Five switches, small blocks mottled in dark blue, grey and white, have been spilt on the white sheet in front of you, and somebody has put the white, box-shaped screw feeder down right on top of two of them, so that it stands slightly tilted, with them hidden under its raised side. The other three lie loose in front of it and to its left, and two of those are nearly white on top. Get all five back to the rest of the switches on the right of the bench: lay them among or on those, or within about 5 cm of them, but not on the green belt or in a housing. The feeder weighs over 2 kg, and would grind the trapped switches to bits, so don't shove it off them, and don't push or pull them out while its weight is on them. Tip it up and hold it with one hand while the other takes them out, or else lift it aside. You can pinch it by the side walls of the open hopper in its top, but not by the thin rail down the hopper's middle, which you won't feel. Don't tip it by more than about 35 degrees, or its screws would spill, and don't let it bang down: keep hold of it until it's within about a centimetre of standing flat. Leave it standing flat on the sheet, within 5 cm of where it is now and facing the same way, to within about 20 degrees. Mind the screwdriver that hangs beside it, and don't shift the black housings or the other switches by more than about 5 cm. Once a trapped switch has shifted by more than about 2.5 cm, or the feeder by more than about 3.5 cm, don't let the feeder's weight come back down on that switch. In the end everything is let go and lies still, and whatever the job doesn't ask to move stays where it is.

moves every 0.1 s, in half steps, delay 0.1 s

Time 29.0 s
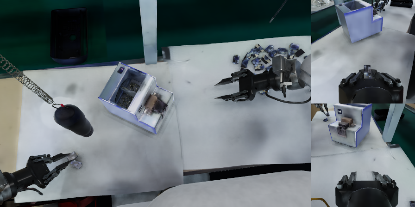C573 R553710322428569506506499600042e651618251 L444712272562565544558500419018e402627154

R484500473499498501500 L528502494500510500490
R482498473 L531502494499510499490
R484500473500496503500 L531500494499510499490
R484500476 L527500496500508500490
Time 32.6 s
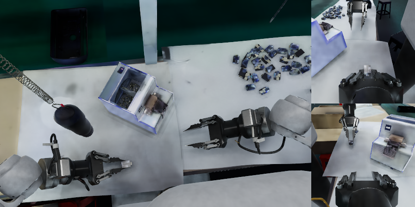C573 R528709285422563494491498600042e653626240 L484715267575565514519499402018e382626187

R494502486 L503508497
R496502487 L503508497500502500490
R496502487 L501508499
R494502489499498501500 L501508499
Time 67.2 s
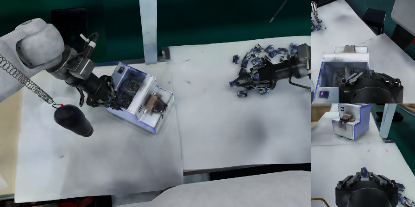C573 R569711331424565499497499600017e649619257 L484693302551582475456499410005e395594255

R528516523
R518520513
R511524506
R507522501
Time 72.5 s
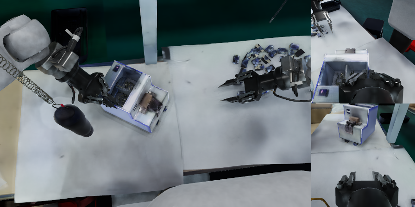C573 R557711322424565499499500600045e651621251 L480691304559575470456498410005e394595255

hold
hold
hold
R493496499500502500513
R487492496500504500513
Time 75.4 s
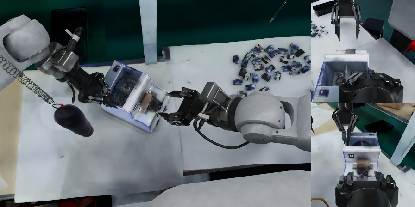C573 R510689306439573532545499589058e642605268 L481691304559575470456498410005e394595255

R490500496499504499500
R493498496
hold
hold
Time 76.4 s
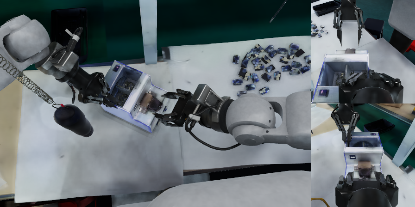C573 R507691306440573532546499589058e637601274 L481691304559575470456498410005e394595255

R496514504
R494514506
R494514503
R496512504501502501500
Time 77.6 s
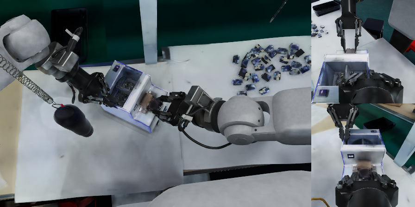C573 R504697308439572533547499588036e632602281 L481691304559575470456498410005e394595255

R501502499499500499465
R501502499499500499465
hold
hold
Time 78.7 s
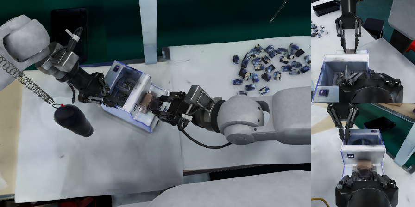C573 R504697308440573533547499588036e631600281 L481691304559575470456499410005e394595255

R497492503499500493490 L494496503496498493496
R496492504 L494498506
R496490504500500497490 L494498506499498496496
R496488504499500496490 L494496506499500496496
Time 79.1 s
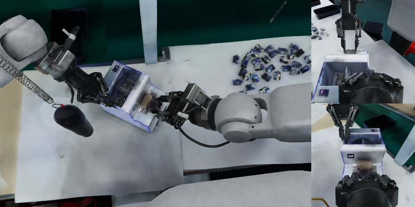C573 R504696308443576531547499588036e629598283 L480690303562572468456498410004e394596255

R497488506499500496490 L493498507499498496496e504494504
R497490506 L494498506e506492503
R496492504 L494500506
R497494506 L494502506
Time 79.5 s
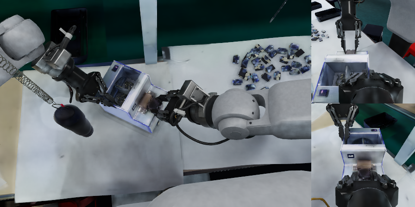C573 R504695308444577530547500588036e627596283 L480690303564570468456499410005e394596255

R497494506 L494502506
R499494504 L494500506
R499494504 L496500504
R499494504 L496502504
R499494504 L496502504
R499494504 L496502504
R496496504501500499490 L494502506499500499496
R493496504 L492502506
R487496507499500496490 L487502507497498497496
R482496507 L482502507499498496496
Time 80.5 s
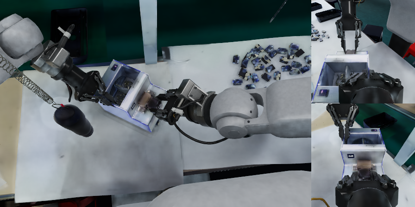C573 R503695308445578530547499588036e626595284 L479690304564569467456499410005e394596255

R476496510 L480502508
R477498508499500499490e467480518 L479502507e503494503
R480498506e472480514 L483502506e507490504
R482496507 L484502504
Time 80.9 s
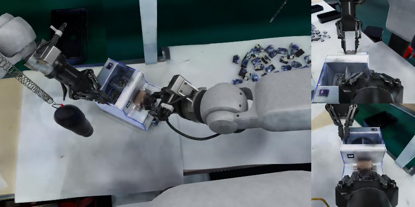C573 R499695310448580529547499588036e620592289 L475690305566568467456499410005e394596255

R482496507 L484502504
R480496506 L483502506
R484496504 L487502504
R487500504503500506490 L490504504e508490506
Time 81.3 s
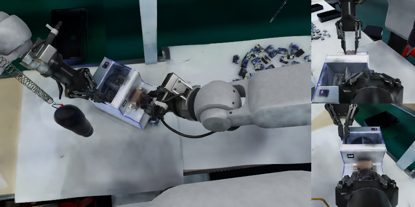C573 R497695310448580529547499588036e617591291 L473690306566568467456499410005e394595255

R487502504504500507490 L489504503500500503496e510486504
R487502501501500507490 L489506503
R492504500501500507490 L493506501503500506496
R494506500503500508490 L494508500503500508496
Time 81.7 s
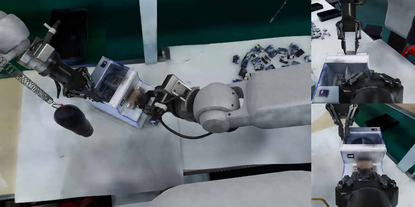C573 R495696311445578530547499588036e616593292 L472690307565569468456499410005e395594255

R497506497503500508490 L497508497503500508496
R499502496503500506490 L497506497501500507496
R500502494503500506490 L497506497501500507496e513478501
R501504496503500506490 L500508497503500508496e516474501
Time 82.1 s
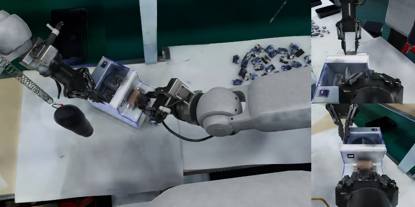C573 R495697311442575532547499588036e618595292 L472690307562572469456499410005e396592255

R501506496501500507490 L501508496503500508496
R500502497501500507490 L499508496503498506496
R500502497501500507490 L500508497503500506496
R501504496501500507490 L500508497501500507496
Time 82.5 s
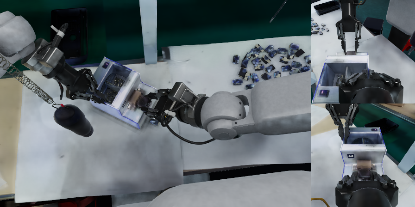C573 R496699311439572533547499588036e620598291 L473691306559575471456500410005e398588255

R501504496503500506490 L501508496503500508496
R500502497 L499508496501500507496
L497506497e508488503
L496506499e508490503
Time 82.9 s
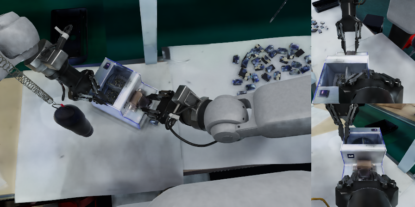C573 R496700311438570534547499588036e622600291 L474691306557577472456499410005e399587254

L496506499
L496506499
L496506499
L496506499
L496506499
L497506497
R499500499500500503515 L499506499
R499500499500500503515 L499504499
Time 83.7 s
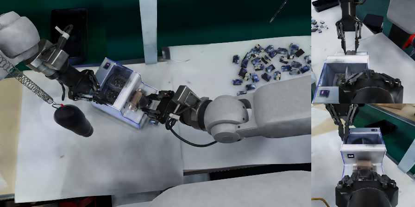C573 R496700311437570534547499588036e622600291 L474691306557578472456499410005e399586255

R501498496500500500513 L499504499
R507498499 L497504497
R517494494 L497504497
R527492493 L499504499
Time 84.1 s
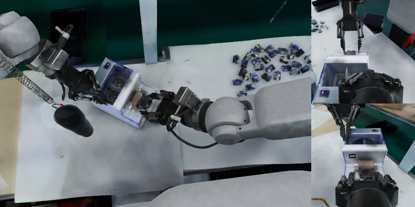C573 R497699309437569534547499588049e625600288 L474691306556578472456499410005e399586255

R538496490501500501500 L499504499
R545500489501498504500 L499504499
R550516493501496504500 L499504499
R549526502501496504500 L499504499
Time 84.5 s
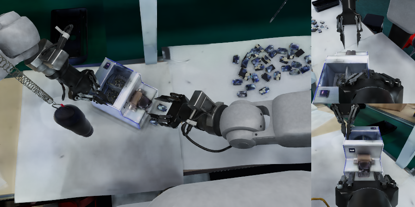C573 R504699307435568534545499589049e632602280 L474691306556578472456499410005e399586255

R541536510500496503500 L499504499
R531536517501496501500 L499504499
R525534517501496501500 L499504499
R520528514 L499504499
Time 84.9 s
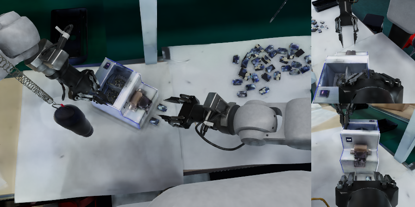C573 R510704308431566531541499591049e639607273 L474691306556578472456499410005e399586255

R517524511500498500500 L499504499
R513520507 L499504499
R511518509500500500500 L499504499
R508514506501498501500 L499504499
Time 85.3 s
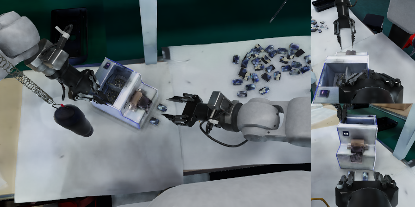C573 R513708310430565530539500592049e640608273 L474691306556578472456499410005e399586255

R508514506 L499504499
R510514507 L499504499
R508514506500498500500 L499504499
R507510504 L499504499
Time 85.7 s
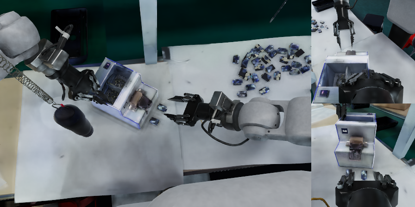C573 R514711311429564529537499593049e640609273 L474691306556578472456499410005e399586255

R507508504 L499504499
R504504501 L499504499
R504504501 L499504499
R503504500 L499504499
R503504500 L499504499
R501502501 L499504499
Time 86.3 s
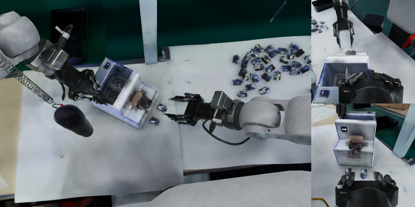C573 R514711311429564529537499593049e640609273 L474691306556578472456499410005e399586255

L499504499
Re504508496 L499504499
Re504508496 L499504499
L499504499
L499504499
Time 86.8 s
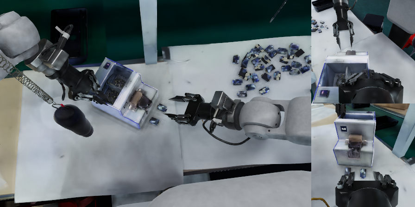C573 R515712311429564529537499593049e640610273 L474691306556578472456499410005e399586255

L499504499
R493510501500504500500 L499504499
R489520503500508500500 L499504499
R487522499500506500500 L499504499
R487516499500504500500 L499504499
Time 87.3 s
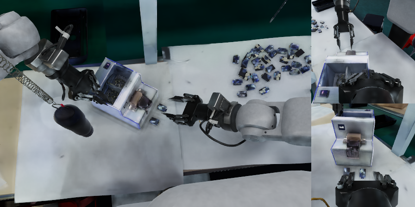C573 R513714312430564532541499591049e638611276 L474691306556578472456499410005e399586255

R490512501500504500500 L499504499
R492510500 L499504499
R493510499499504501500 L499504499
R493510501 L499504499
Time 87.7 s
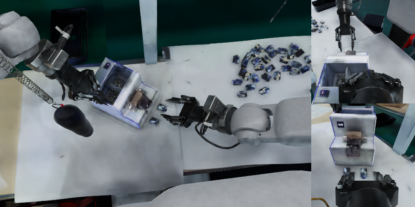C573 R512717312431564534543499590049e635612280 L474691306556578472456499410005e399586255

R493510501500504500500 L499504499
R494508503 L499504499
R497504497500500500460 L499504499
R499500499500500500460 L499504499
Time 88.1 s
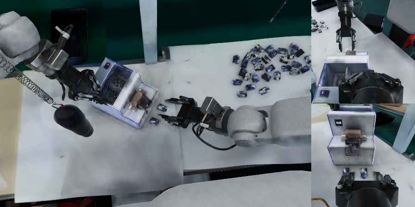C573 R511719312432564535545499589044e634613283 L474691306556578472456499410005e399586255

R500498500500500500462 L499504499
R499498499500500500481 L499504499
R500500500500500500483 L499504499
R500500500500500500483 L499504499
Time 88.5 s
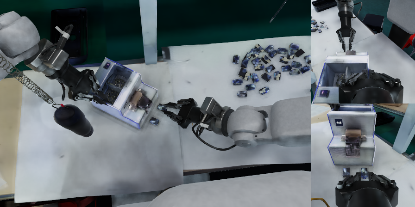C573 R511719312432565535545499589018e634613282 L474691306556578472456499410005e399586255

R500500500500500500483 L499504499
L499504499
L499504499
L499504499
L499504499
L499504499
L499504499
L499504499
L499504499
R503492497 L499504499
R507486496 L499504499
R517476497 L499504499
R527470499500498500490 L499504499
R538472510500494500490 L499504499
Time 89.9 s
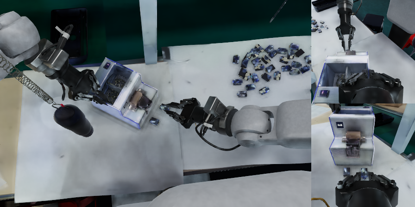C573 R513715311432565535545499590018e638612277 L474691306556578472456499410005e399586255

R548476520500492500490 L499504499
R561488535501490499490 L499504499
R562494543503488500490 L499504499
R566500550503488500490 L499504499
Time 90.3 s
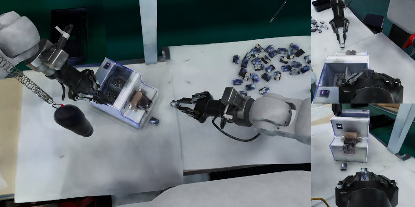C573 R523711314429565528536500593018e645612264 L474691306556578472456499410005e399586255

R566500550500488500490 L499504499
R568500548501488499490 L499504499
R568498548503488500490e509510483 L499504499
R566500547501488499490e504508493 L499504499
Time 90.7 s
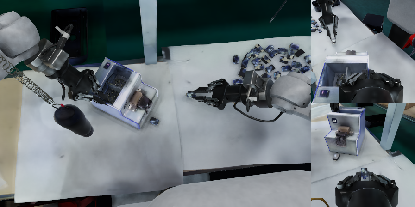C573 R537711322426564519524500597018e648613258 L474691306556578472456499410005e399586255

R566500550501488499490 L499504499
R566500547501488499490 L499504499
R568502545501488499490 L499504499
R566502544501488499490 L499504499
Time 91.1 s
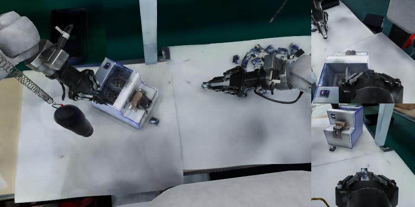C573 R548711329424564512516500599018e648613259 L474691306556578472456499410005e399586255

R566502547501488499490 L499504499
R566500547501488499490 L499504499
R562502543501488499490 L499504499
R541502530501492499490 L499504499
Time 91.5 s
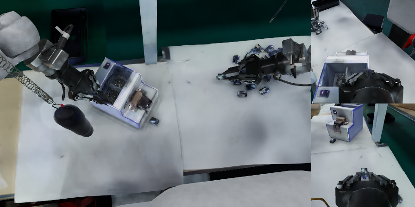C573 R561711337423564504505499600018e644611265 L474691306556578472456499410005e399586255

R532510524501496499490 L499504499
R530514518500494500490 L499504499
R530516518499494499490 L499504499
R520516514 L499504499
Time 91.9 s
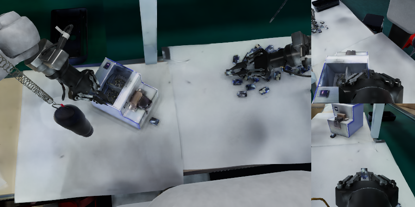C573 R568713342424564500500500600018e641611271 L474691306556578472456499410005e399586255

R510518510 L499504499
R506518503 L499504499
R503514503 L499504499
R501512504501498501490 L499504499
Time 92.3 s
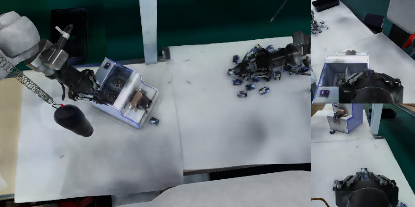C573 R570716342424565500500500600018e640612274 L474691306556578472456499410005e399586255

R501510504 L499504499
R503510503 L499504499
R501508501 L499504499
R500506503500498500514 L499504499
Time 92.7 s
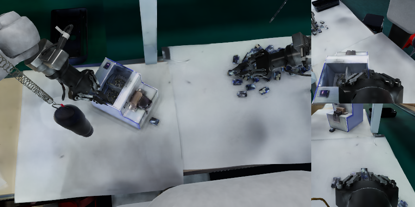C573 R570718343423564499499499600018e639613275 L474691306556578472456499410005e399586255

R499504504501498499514 L499504499
R499500501501500499512e504508496 L499504499
Re506508494 L499504499
L499504499
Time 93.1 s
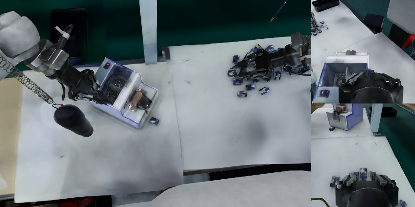C573 R570719343424565500499499600030e639613276 L474691306556578472456499410005e399586255

L499504499
L499504499
L499504499
L499504499
L499504499
L499504499
L499504499
R500494500 L499504499
R500486500 L499504499
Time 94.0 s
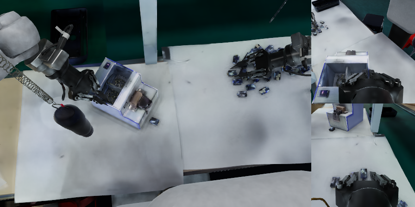C573 R570719343424565499499499600031e640613274 L474691306556578472456499410005e399586255

R493474499500500500514 L499504499
R489466494500502500514 L499504499
R476468484500504500510 L499504499
R465476476501506501500 L499504499
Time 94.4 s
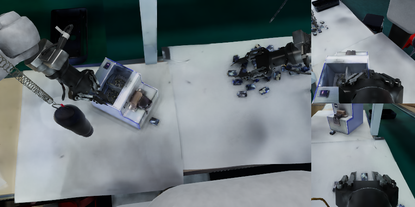C573 R569714342424565500500499600043e641612271 L474691306556578472456499410005e399586255

R451486465500506503500 L499504499
R444494457499508501500 L499504499
R441498455500508500500 L499504499
R439496453501508501500 L499504499
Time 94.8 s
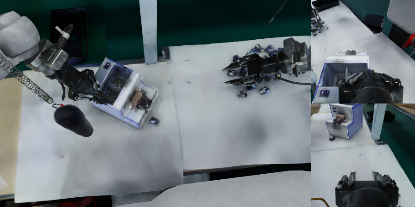C573 R560712336424565506507499600044e645612264 L474691306556578472456499410005e399586255

R439496453500508503500 L499504499
R441496455499508501500 L499504499
R441496455499508501500 L499504499
R439496456499508501500 L499504499
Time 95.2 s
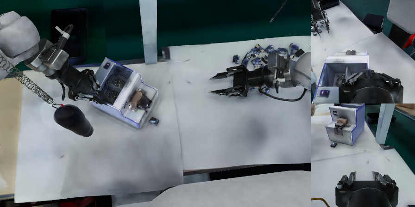C573 R547712327425565512515499599044e648615257 L474691306556578472456499410005e399586255

R441498455500508500500 L499504499
R441496455501508501500e509518483 L499504499
R441498452499508501500e506516489 L499504499
R441498452499510501500 L499504499
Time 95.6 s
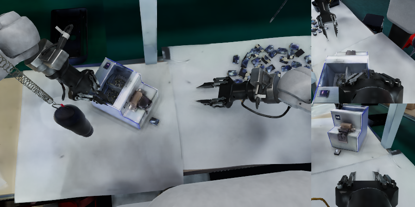C573 R536712319426565518523499597044e650617255 L474691306556578472456499410005e399586255

R439498453499508501500 L499504499
R441498452499508501500 L499504499
R442500453499508501500 L499504499
R441500449499508501500 L499504499
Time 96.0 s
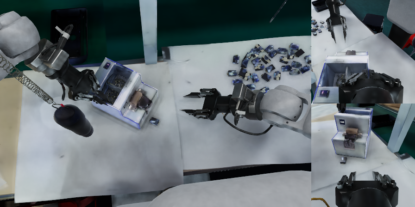C573 R526712313428565524530498595044e649617257 L474691306556578472456499410005e399586255

R445500453500506500500 L499504499
R453500459497504500500 L499504499
R463500466497504500500 L499504499
R479500482 L499504499
